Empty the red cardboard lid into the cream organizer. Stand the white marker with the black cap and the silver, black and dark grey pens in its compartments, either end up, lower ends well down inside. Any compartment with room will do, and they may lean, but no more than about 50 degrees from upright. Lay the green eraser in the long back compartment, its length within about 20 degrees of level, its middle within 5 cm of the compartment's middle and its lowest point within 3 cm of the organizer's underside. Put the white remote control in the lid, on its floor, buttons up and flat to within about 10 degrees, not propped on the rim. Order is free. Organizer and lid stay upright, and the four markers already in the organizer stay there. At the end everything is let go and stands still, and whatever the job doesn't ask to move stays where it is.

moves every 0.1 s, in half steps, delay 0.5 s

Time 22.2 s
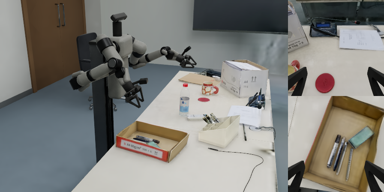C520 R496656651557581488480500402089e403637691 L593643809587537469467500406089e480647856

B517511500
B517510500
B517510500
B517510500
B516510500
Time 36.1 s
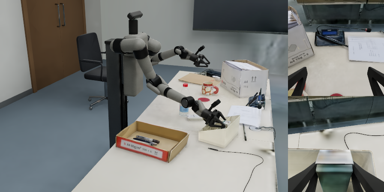C520 R612684644580530448445500416046e515649731 L618643814587537469467500406089e504645861

hold
hold
hold
R511498513500500500515
R520498527500500500515
R529498540500500500525
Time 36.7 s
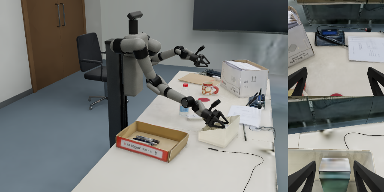C520 R612684644580530448445500416056e515649732 L618643814587537469467500406089e504645861

R535502551502498499518
R532506548502498499511
R527508546e499500504
R526508544e498500501
R525508540
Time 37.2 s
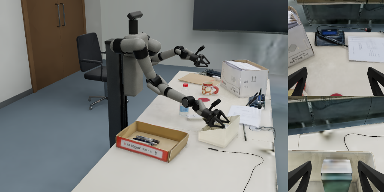C520 R614683646579529446444500417073e515649732 L618643814587537469467500406089e504645861

R508510516
R503506509
R503506508
R502506506
R502506506
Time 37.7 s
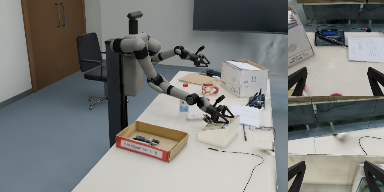C520 R622682657580528447445500416087e517648734 L618643814587537469467500406089e504645861

R503506508
R502504506
R499504504
R499504503
R498504501
R498504501
hold
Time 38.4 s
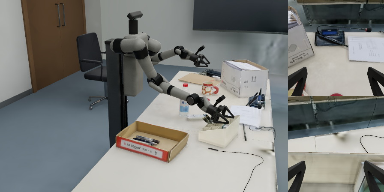C520 R622683658580528447445500417087e517647735 L618643814587537469467500406089e504645861

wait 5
R486480490503492508500
R471458479507482514500
R433430462508476516500
R408408457507474519500
R383430470504482518500
R370460487501490515500e410550475
R361488499504492516500e398548475
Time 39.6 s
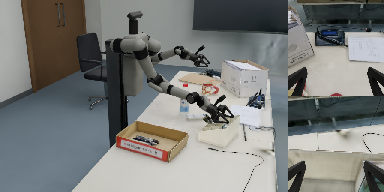C520 R620682658581537455451501413087e514650734 L618643814587537469467500406089e504645861

R358492496504492518500
R364486489502494518500
R364492481504496522500
R367508478506498528492
R368518471505500532492
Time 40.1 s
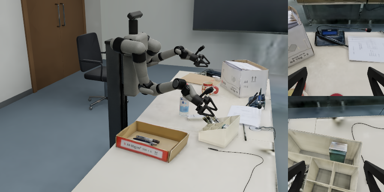C520 R594670653580552469463501407087e500658731 L618643814587537469467500406089e504645861

R375522471507498531485
R374522469508498533489
R375524471508498533486
R377526472508496533492
R373532473510496535488
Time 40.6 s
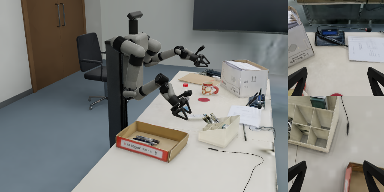C520 R558674649567571477464503407082e475664720 L618643814587537469467500406089e504645861

R373534473513498536492
R383530476512498534488
R392528477511496530493
R422520485508496523493
R448514491505496515500e467460478
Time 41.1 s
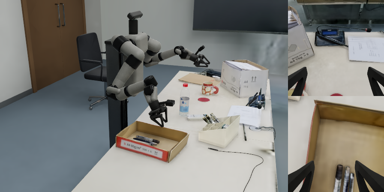C520 R523683641542589484462501407059e452657706 L618643814587537469467500406089e504645861

R484500497502494506500e481470481
R497492492497496503500
R511492500
R513492500
R513492500
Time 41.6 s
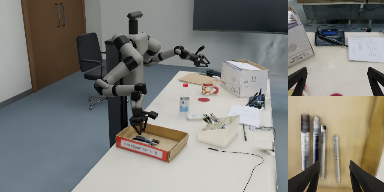C520 R495693636518598495460503408042e436646699 L618643814587537469467500406089e504645861

R513492500
R511494500
R508494499
R506494500
R504496501
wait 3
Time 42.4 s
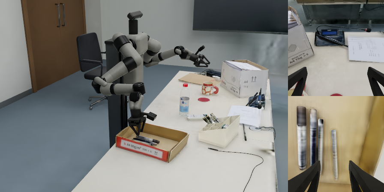C520 R493692635516599494460501408042e434643698 L619643814587537469467500406089e504645861

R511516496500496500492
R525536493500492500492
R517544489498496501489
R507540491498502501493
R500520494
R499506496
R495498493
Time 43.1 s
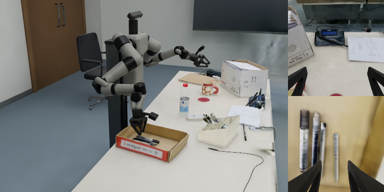C520 R496694635516599494464501407036e435644697 L619643814587537469466500406089e504645861

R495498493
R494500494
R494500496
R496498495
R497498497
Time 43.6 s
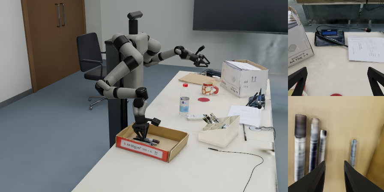C520 R498701635516599495465501406027e439647698 L619643814587537469466500406089e504645861

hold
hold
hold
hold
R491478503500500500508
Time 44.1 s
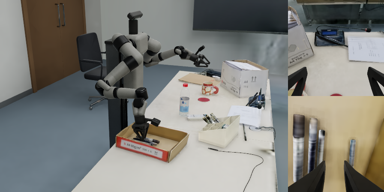C520 R498701634516599494465500406027e439647698 L619643814587537469466500406089e504645861

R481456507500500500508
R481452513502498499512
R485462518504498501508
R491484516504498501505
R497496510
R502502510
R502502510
